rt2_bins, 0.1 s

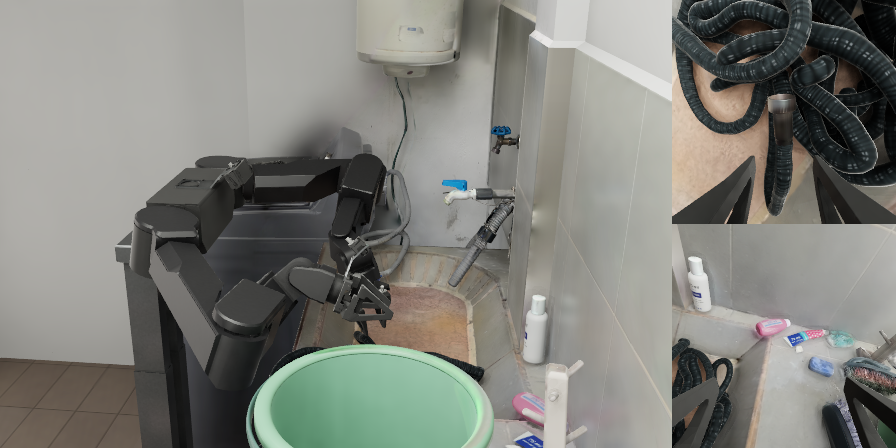R 539 -227 225, 94 -1 -34, 9 -96 27, 99. L 502 24 52, 28 -9 -96, -80 -57 -18, 44. Base. Camera 597 -1442 834, -12 93 -34, 99 12 0

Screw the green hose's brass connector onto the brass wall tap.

0 128 128 128 128 128 128 3 130 127 123 127 128 131 157 128 128 128
